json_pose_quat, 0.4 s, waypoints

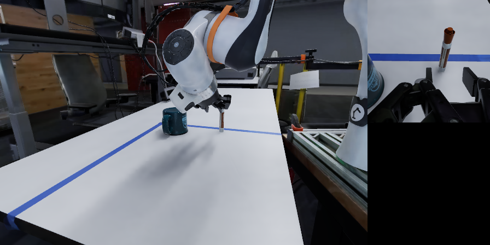R 340 -246 112, -24 -80 -56, -96 27 2, 46. Camera 371 438 275, 11 -95 -29, -99 -10 -3
{"arm": {"position": [0.340, -0.246, 0.112], "rotation": [0.382, 0.536, -0.701, 0.276], "gripper": 0.046}}

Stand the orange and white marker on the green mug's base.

{"arm": {"position": [0.327, -0.256, 0.120], "rotation": [0.372, 0.533, -0.706, 0.280]}}
